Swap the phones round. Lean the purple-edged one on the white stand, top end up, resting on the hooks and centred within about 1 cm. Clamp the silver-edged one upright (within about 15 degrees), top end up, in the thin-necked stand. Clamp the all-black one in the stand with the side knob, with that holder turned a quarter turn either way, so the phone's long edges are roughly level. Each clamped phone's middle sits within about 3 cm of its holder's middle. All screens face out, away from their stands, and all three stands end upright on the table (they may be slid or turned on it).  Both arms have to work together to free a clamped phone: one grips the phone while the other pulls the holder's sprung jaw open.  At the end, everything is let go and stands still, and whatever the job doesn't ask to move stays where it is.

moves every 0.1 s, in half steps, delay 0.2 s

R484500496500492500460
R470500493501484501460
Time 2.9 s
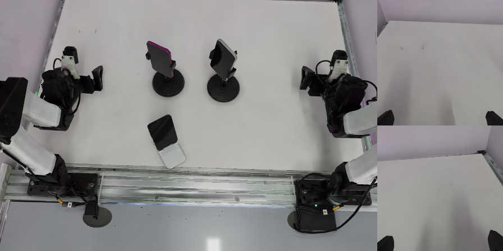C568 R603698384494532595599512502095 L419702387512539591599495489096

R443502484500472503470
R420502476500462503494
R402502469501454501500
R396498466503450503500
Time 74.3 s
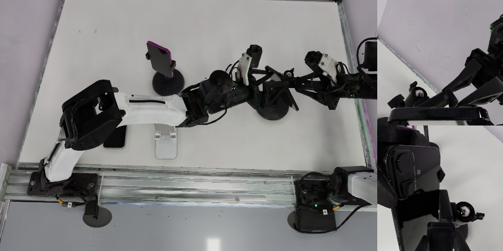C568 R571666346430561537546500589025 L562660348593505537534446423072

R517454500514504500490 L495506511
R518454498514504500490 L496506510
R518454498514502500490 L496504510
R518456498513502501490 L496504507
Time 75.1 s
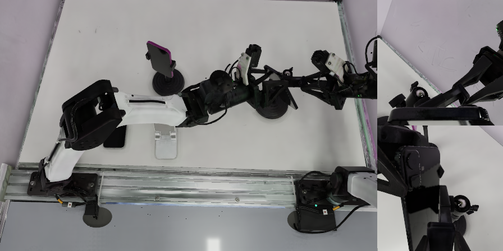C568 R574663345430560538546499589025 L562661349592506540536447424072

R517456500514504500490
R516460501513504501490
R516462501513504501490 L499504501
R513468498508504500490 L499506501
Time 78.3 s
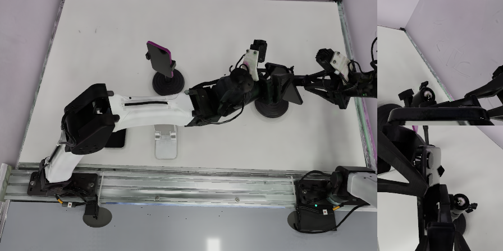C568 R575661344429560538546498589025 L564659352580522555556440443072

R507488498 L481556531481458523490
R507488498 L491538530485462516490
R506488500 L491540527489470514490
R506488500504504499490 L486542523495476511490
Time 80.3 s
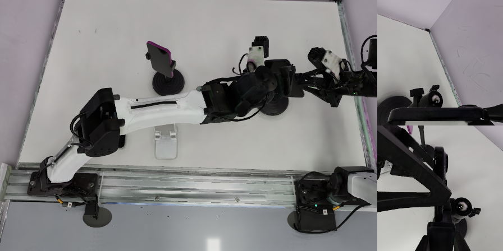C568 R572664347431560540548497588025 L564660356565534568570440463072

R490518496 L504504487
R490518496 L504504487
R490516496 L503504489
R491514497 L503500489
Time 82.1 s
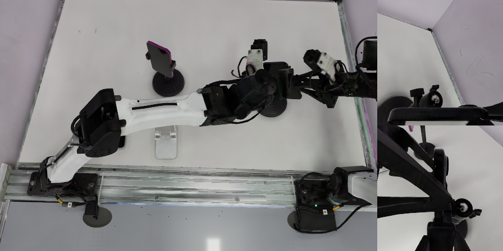C568 R570666347430560539547498588025 L564662356564534569572441463072

R500506494497500500517
R511516500494506492500
R518520495494506489500
R520518491493504487500
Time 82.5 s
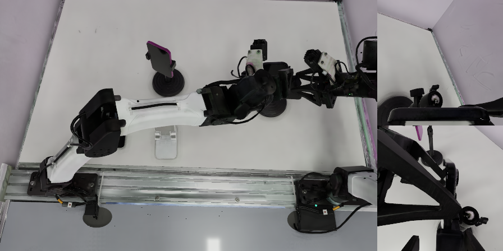C568 R568664346425556536543500590045 L563662356564534569572441463072

R527514481491502489500
R534508471489502489500
R545494465487504490500 L503496500499500496490
R550478462489504492500 L506492500498500493490
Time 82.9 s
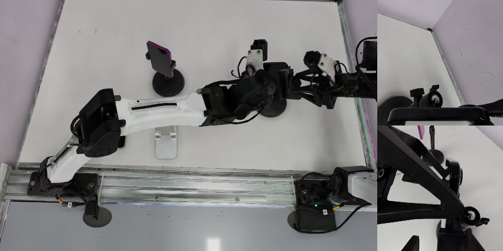C568 R568664345425556535541498591045 L564662355564534569572441463072

R552464470493506493500 L506488500496500485490
R552460478497508492500 L507482501491500478490
R545470485497508492500 L507482501487502465490
R538480490497508492500 L504482501481502456490
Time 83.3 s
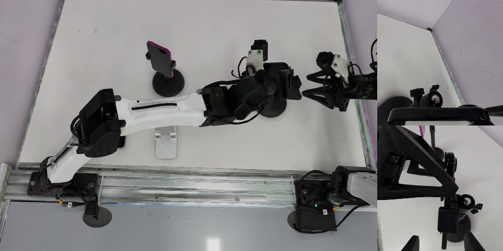C568 R575661342426557535543500591045 L564662355564534569572441462072

R528492491494506492500 L501484501477504447490
R520500494493506493500 L503486503472506442490
R515502496493506493500 L504490501469506437490
R514504497493506493500 L506492503468508435490
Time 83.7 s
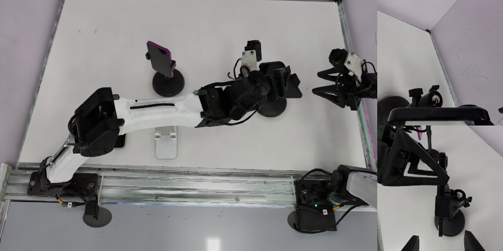C568 R578657341427556538544497590045 L562662356566530569566432467072

R516504498491508492500 L504494501468508435490
R516504498491508492500 L504494501468508435490
R516506501493508493500 L501496501468508438490
R514508503493506493500 L501496501468508438490
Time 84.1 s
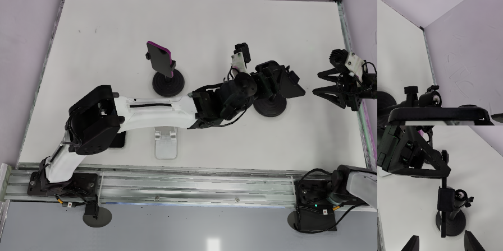C568 R578656341426557537544498590045 L560663357571523566549417475072

R511512503494506494500 L501500501471510441490
R507508501497502494500 L501504501472510445490
R503504500 L504502499477510455490
L508504497481508462490
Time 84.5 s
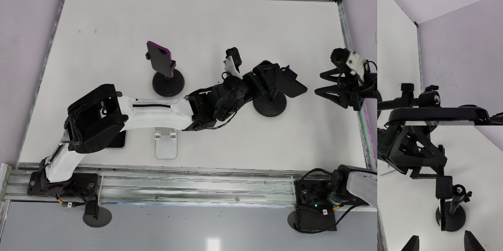C568 R580657341429559537546499589045 L558665358575515564531406486072

L510508496483508466490
L511512494484510468490
L514512494485510472490
L515516493485510475490
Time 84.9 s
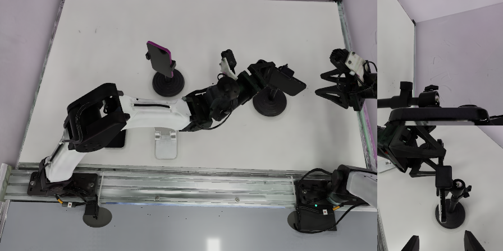C568 R580657341430561537546499589045 L556665360576511564522403491072

L517518491487510476490
L517518491488510478490
L517516491488512480490
L515516490491512483490
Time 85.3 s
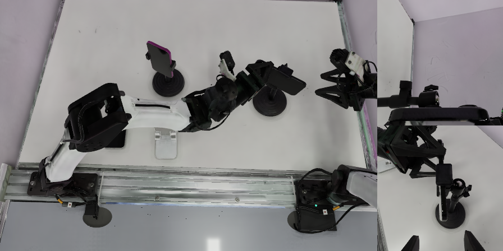C568 R580657341430561537546499589045 L556666360576509564517402494072

L515516490493512485490
L514516491493510485490
L515516493493510485490
L513512493493508487490
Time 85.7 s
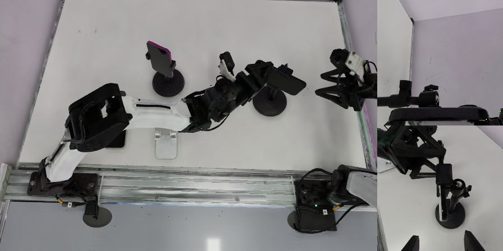C568 R580657341430561537546499589045 L556666360576509564515401495072

L508510497494506492490
L504506499
L501506499
L501504499
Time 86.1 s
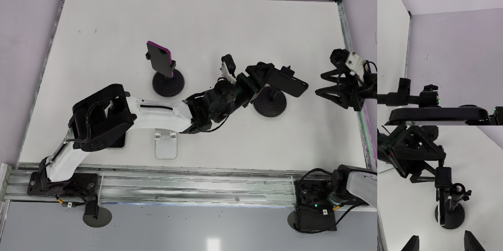C568 R580657341430561537546499589045 L557667359579506561509400498072

hold
hold
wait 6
L500504500501500501524
L500504500501500504524
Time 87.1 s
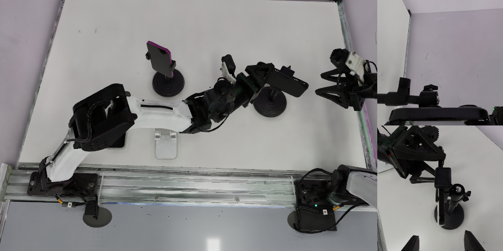C568 R580657341430560538546498589045 L557667359579506561508400499072

L500502500500500503520
L499490499
L499482499
L499478499
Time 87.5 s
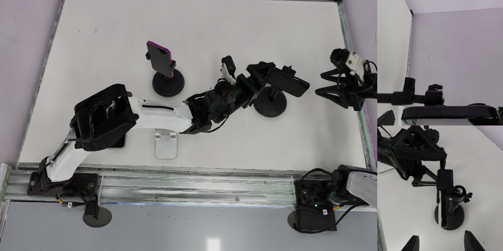C568 R580657341430560538546499589045 L557669359579507561510400499094

L499478499
L499476499
L499474499
L499474499
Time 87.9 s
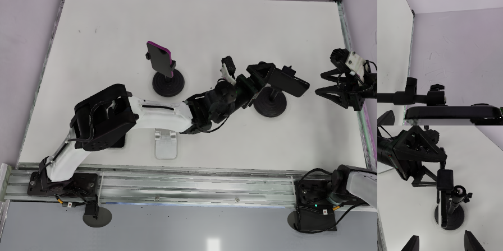C568 R580657341430560538546499589045 L557670359579508561511401499094

L499474499
L499474499
L499474499
L500474500
L500476500503500494500
L501478499503500494500
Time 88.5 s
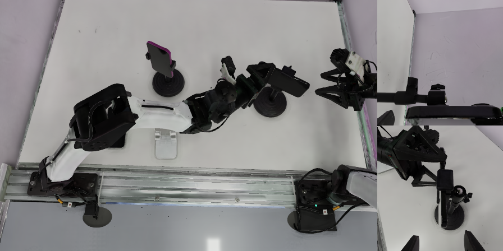C568 R580657341430560538546499589045 L557670359579509561512401500094

L501482499503500494500
L503484500
L503486500
L503486500
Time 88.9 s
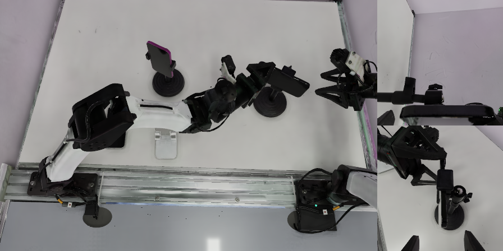C568 R580657341430560538546499589045 L557669359579509561511401499094

L503486500
L503488500
L501492499
hold
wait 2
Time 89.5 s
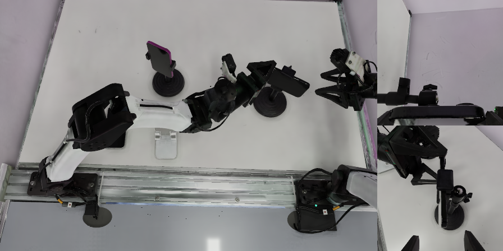C568 R580657341430560538546499589045 L557667359579506561509400498094

L500504500
L500504500
L500504500
L500504500
L500504500
L500504500
L500504500
L500500500
L500496500
hold
L500496500
L497494497
L496494496
L490494493
L486500489
L481508485
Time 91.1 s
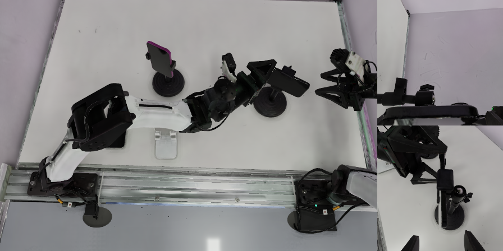C568 R580657341430560538546499589045 L557665359579505561508400498094

L479510482
L483510486
L483512486
L483512486
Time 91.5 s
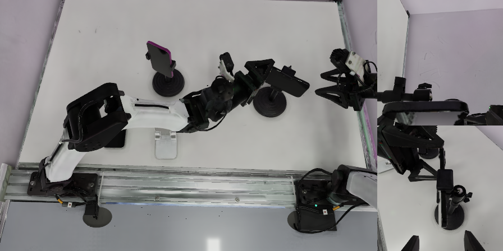C568 R580657341430560538546499589045 L555664359579506561509400498095

L484512485
L487512485
L488514486
L490514487
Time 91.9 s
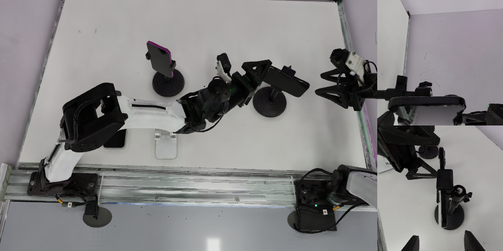C568 R580657341430560538546499589045 L554664358579506561509400498095

L490514490
L491516492
L493518493
L493520493
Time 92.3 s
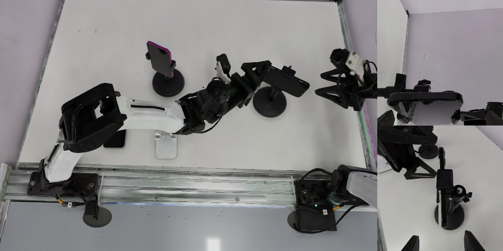C568 R580657341430560538546499589045 L553664357579505561508400498095

L493520493
L494516494
L496508496
hold
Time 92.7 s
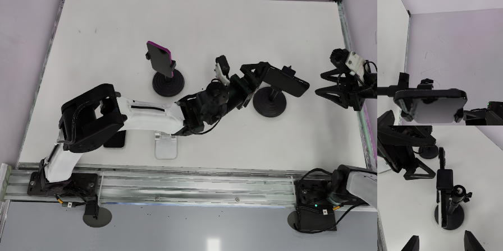C568 R580657341430560538546499589045 L553665356579506561509400498095

hold
hold
hold
hold
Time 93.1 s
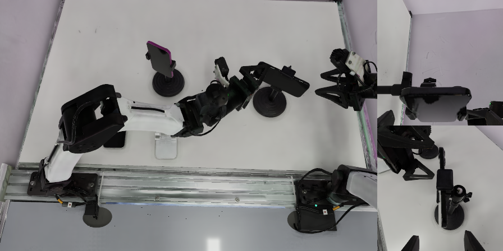C568 R580657341430560538546499589045 L552666356579506561509400498095

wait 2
L494504497
L489504495501500501500
L474500486503498508500
L467494479504498513500
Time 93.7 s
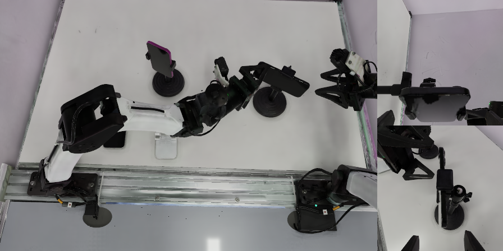C568 R580657341430560538546499589045 L552666356579506561509400498095

R500498503499502501500 L454468472509498520500
R502496507499506504500 L449452470512498525500
R502496507 L460468481507496524500
R496486513501506504500 L462470485509496525500
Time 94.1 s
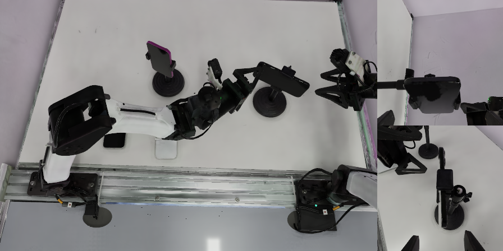C568 R580657341430560538546499589045 L546663352578508562513401496095

R489478517504506507500 L462484488509496531500
R486470523506508508500 L456490488509496537500
R464444534514506514500 L439466483513496541500
R441422543521504518500 L425446480516496544500
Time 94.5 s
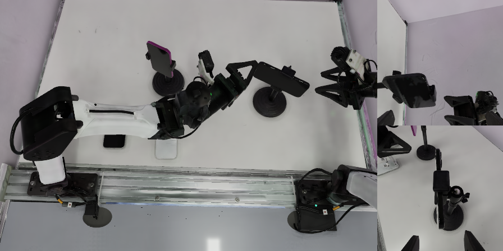C568 R580657342430559539548500587045 L540651349577508563518402490095

R424414546526500519500 L425456483518496545500
R420414548527500521500 L431476488516496546500
R423418548527500521500 L443504495515496548500
R448434545523506517500 L467536499508496547500
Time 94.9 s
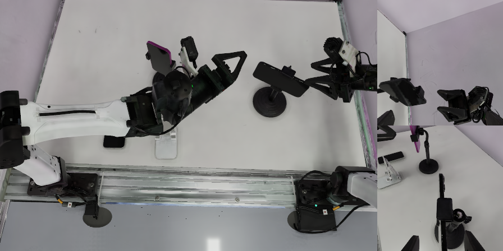C568 R571650345424552540546498589045 L528634345575508566527406481095

R444450543520506514500 L473540505508498547500
R437466545517504514500 L472532509509498545500
R417476542516500515500 L465516510513498544500
R441484540513504513500 L473506507510498532500
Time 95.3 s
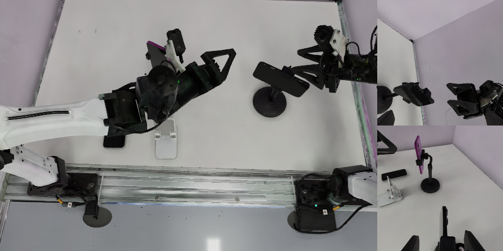C568 R560642349419541541543494590045 L522632344572515567541412476095

R441484540513508513500 L478504514512496531500
R437482539516510515500 L482510524510494532500
R414484534516506518500 L482514530510494538500
R437486533512508514500 L485510530509494531500
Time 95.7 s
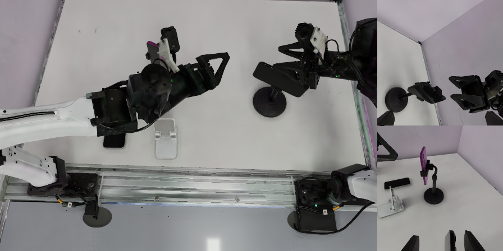C568 R549643351415536539539494592045 L518631343571520568551420470095

R437478533514510517500 L483512531510494532500
R434470531517512520500 L482516533512494534500
R414472522519508524500 L481516537512494537500
R434476522514510520500 L485512533510494530500
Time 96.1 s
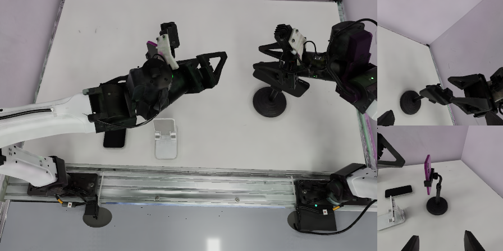C568 R538644352412531537537493593045 L515632346567525570561428466095

R437470525517512525500 L483512531510494530500
R434462522519512529500 L481516531513496532500
R415458515522510535500 L475518537516494535500
R435462515517510528500 L479514533512494528500
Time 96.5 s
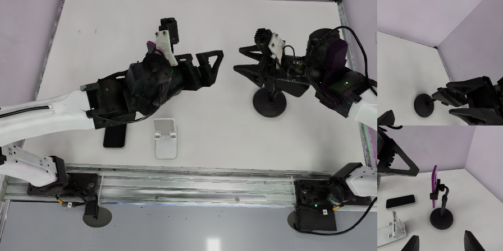C568 R527645351410523536535492593045 L513633349563528572569438463095

R438468518519512532500 L469514529513494530500
R438472521519512538500 L459516525516494532500
R431478517519510538500 L454518525517494534500
R438506521515510534500 L445530522519492535500
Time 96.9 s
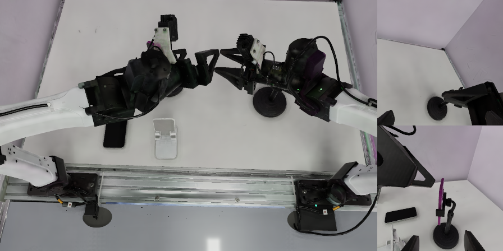C568 R515645351408513536535491593045 L510634351560529575576449459095

R455514526515514531500 L442540519519492538500
R466518529515516531500 L441544515519492538500
R476506524512514528500 L454532516516494529500
R482508524510512524500 L455528515516494524500
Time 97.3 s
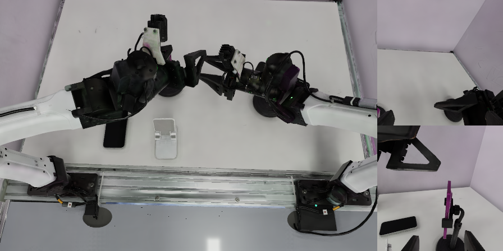C568 R505654352407505536535491593045 L502635352555529579582463456095

R488506527509512520500 L456528513516494521500
R488520530506512517500 L449538512516494524500
R489538531502514513500 L448538511517494525500
R488540533502514510500 L444546509519494524500
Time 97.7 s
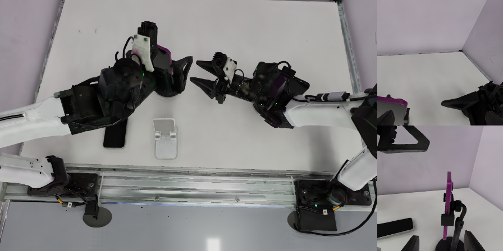C568 R501662355407501537537491592045 L494639352551527581585476454095

R485534533502512510500 L439556508520494525500
R486516531503512511500 L446556509516494524500
R483488529506510514500 L459556519514494522500
R482462527509510517500 L474548527510494518500
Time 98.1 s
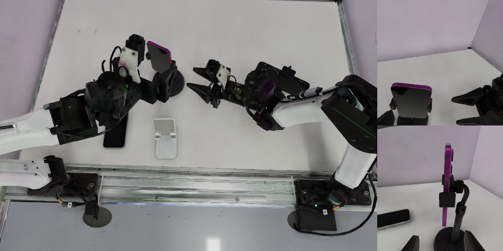C568 R499675357408505539539493592045 L485645351548525584588489453095

R479442527512510520500 L479552530507496515500
R482442524510510518500 L490540524504496513500
R486452520509510514500 L500532525502498510500
R490460516507508513500 L509524525499500507500
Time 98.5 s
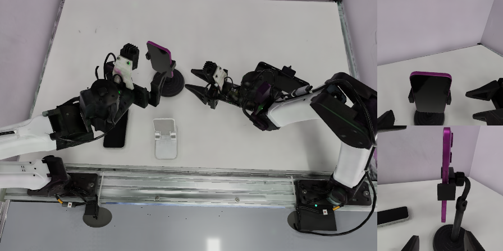C568 R498677359408504539539494592045 L479652353544524587589498455095

R490462516507508513500 L510530530497500509500
R490462516507508513500 L512538528494500509500
R490462516507508513500 L515540525494500509500
R493466513506508511500 L514538522494500509500
